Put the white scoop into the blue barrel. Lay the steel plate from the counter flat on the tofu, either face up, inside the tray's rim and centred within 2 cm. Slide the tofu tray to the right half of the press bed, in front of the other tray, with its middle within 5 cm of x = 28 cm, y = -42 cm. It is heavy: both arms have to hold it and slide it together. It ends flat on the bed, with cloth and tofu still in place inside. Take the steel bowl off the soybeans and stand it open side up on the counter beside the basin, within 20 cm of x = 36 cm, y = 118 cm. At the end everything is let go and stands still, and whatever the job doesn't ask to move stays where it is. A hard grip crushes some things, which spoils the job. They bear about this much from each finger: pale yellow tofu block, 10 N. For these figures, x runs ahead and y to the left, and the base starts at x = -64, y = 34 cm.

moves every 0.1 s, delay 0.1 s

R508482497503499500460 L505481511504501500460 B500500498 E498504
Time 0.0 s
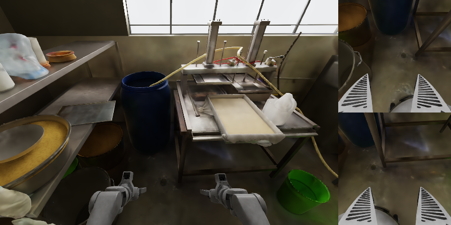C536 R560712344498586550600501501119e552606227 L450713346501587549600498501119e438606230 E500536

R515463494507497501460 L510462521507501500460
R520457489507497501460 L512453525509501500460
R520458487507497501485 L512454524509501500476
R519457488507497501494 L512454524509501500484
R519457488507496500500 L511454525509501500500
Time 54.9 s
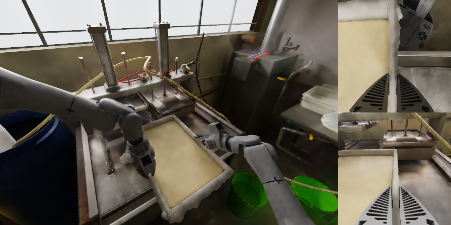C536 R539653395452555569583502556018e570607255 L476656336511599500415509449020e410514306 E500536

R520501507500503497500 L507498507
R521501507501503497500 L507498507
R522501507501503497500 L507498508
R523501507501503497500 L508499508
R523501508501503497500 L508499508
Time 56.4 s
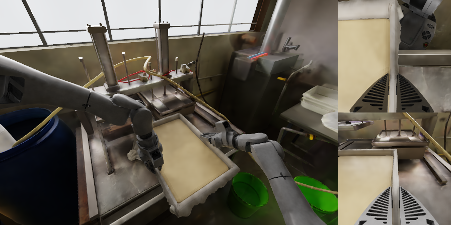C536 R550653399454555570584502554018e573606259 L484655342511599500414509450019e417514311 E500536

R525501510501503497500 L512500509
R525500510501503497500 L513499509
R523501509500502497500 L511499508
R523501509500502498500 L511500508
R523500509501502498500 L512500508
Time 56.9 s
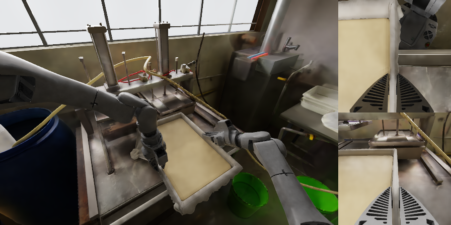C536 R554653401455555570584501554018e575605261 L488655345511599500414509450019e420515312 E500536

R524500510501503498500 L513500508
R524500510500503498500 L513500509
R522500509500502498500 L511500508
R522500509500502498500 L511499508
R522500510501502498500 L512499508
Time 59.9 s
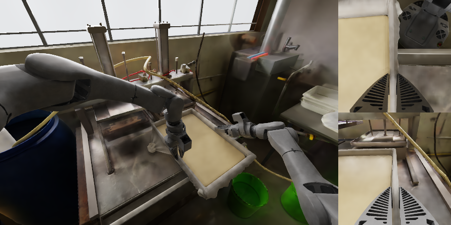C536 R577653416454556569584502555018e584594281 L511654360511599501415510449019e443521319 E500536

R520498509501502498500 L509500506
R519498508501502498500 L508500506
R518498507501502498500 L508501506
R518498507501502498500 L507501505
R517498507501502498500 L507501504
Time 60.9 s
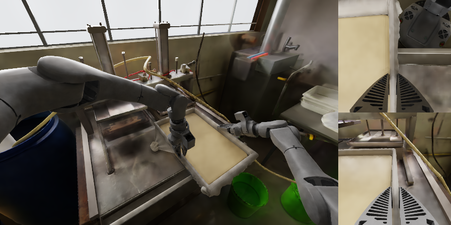C536 R581653418455556570584501554018e585592284 L515654363512599501415510449019e447522319 E500536

R506500501 L500502499
R505500501 L500502499
R505500500 L500502499
R504500500 L499502499
R503501500 L499502498
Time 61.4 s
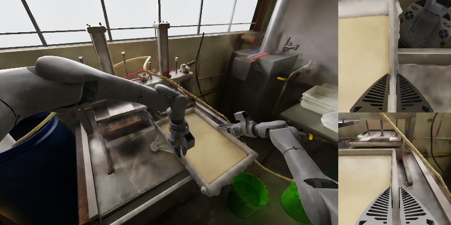C536 R581653418456556570584500554018e585593283 L515654363512599501415511449019e447522319 E500536

R502501500 L499502498
R502502499 L499502498
R501502499 L499502497
R501502499 L499503497
R500502498 L498503497
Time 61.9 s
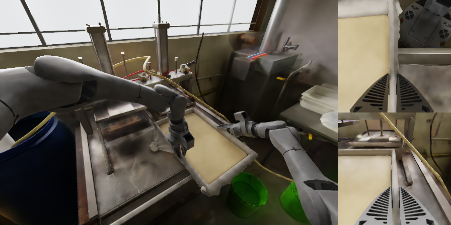C536 R581653418456555571585499553017e584593282 L515654363512599502415511449019e446522319 E500536

R500502498 L499503497e502496500
R500502499 L499503497e502496500
R500502499 L499502497
R500502499 L499502497
R501502499 L499502497
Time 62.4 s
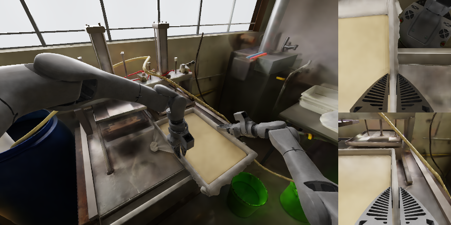C536 R581653418457556571585499553017e584594281 L514654363512599502415511449019e447521319 E500536

R501502499 L499502497
L499502497
L499502497
L499502497
R500502500500499500540 L499502497499500500540
R500502500500499500540 L499502497499500500540
R499497502500499499526 L499502499500500500525
R498497502500500499507 L500502499500500500505
R498499501
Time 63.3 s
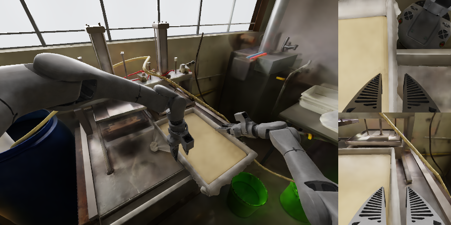C536 R581653417457556571585499553057e585594282 L514654362512599501415511449058e447521319 E500536

R499503500 L500501502
R499503499
hold
R502482494 L499485500
R505463488 L498470499
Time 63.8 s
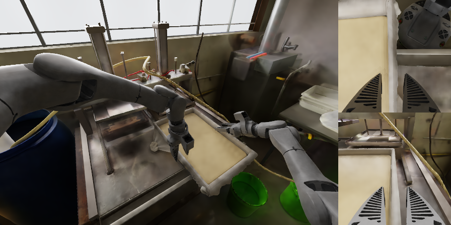C536 R581652417457556570585499553058e585594281 L514654362512599501415511449059e446520319 E500536

R507454479 L495461495
R506457472 L490463491
R505461467 L486465487
R505462466 L484466485
R504463466 L484467483
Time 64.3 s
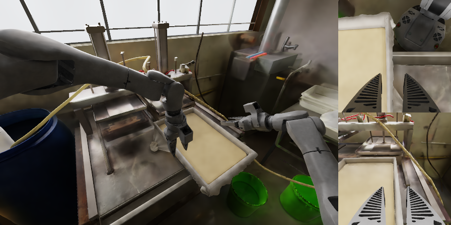C536 R584630406457556571585499553058e592596271 L510638356512599501415511449059e438509316 E500536

R504462466 L484468483e480469486
R503462465 L483468483e481469484
R503462465 L484466485
R501478479 L490479492
R500494492e508497494 L496492498
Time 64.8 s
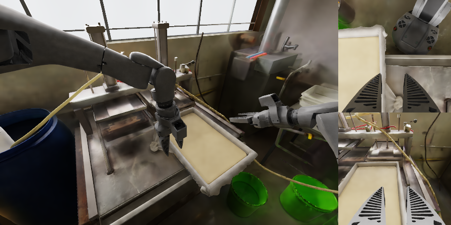C536 R586612390457556571585499552058e599596263 L503623347512599501415511449059e428497310 E500536

Re505498497
hold
hold
hold
hold
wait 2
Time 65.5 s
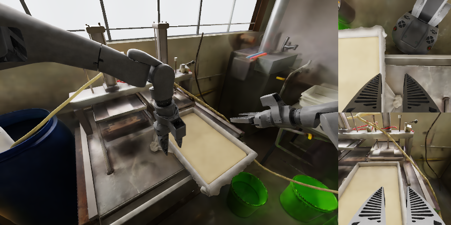C536 R586611389457556570585499553058e601595261 L502622347512599501415511449059e426496309 E500536

hold
L502501498500500499500e495504501
L507502492499499495500e483516500
L510503487499497492500e467532498
L506503487500493489500e454545493
L495503492501489489500e447551484
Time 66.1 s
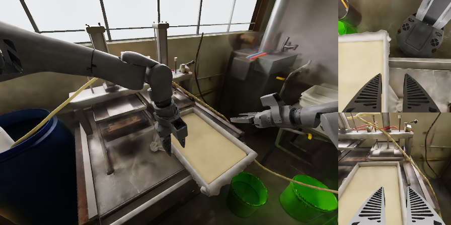C536 R586611389457556570585499553058e601595261 L507620345521598503417519447059e418503307 E500536

L481502499503485490500e445552474
L467503505504483492500e449546465
L458505506505484496500e457537462
L459506505504486499500e469525467
L471507500502491500500e481515478
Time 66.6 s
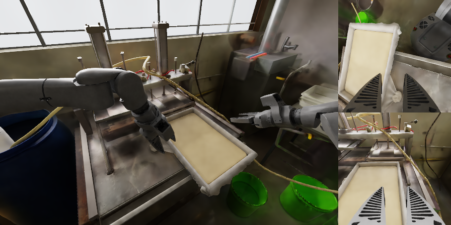C536 R586611389457556570585499553058e601595261 L496617348531593520436536433059e396523294 E500536

L486506499500496500500e492506490
L496504499
hold
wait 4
Le500501500
L502500500e500503500
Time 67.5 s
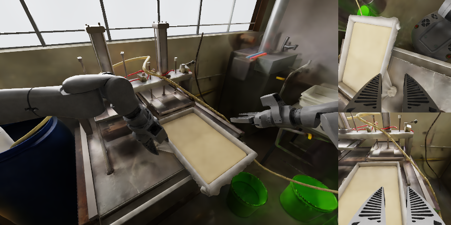C536 R586611389457556570585499553058e601595261 L490619347530593522439537429059e391526289 E500536

L505499500500500498500e499505500
L507500498e499508499
L510500496500501497500e499511498
L512500493500501496500e498514497
L513500493500500495500e497516495
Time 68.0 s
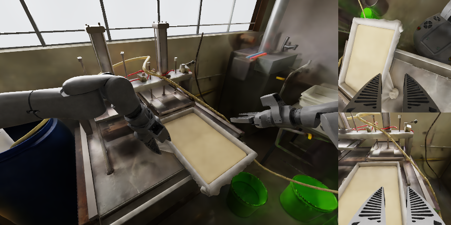C536 R586611389457556570585499553058e601595261 L494618347534591523441540429059e391529289 E500536

L514500492499500495500e498518495
L513500492499499494500e498520494
L513500491499499494500e497522491
L511500492499498493500e496524489
L510500491499498493500e496525487
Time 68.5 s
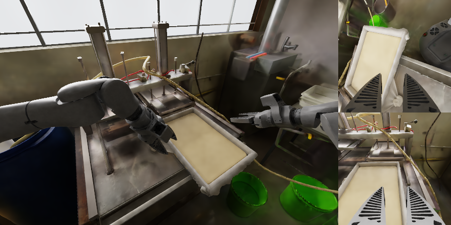C536 R586611389457556570585499553058e601595261 L501615346543587525447546429059e390538285 E500536

L507501490498497493500e496526485
L505500491498496493500e496526482
L501502491498495494500e495526479
L497502492499495494500e495524476
L492502492499494494500e494523472
